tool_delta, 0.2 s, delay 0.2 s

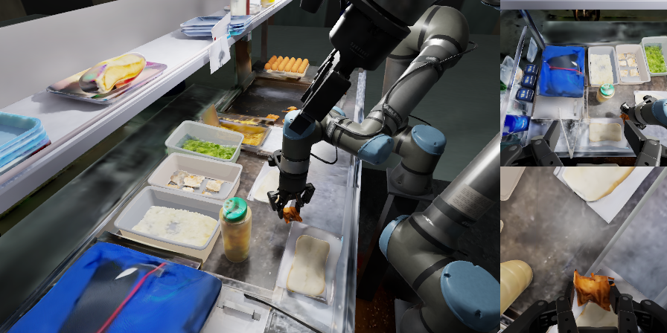R 119 655 634, 0 100 0, 95 0 30, 50. L 77 215 411, -46 87 16, 31 -2 95, 88. Camera 740, 0 60 80, 100 0 0

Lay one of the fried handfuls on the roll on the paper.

R403532515500500500499 L500500500
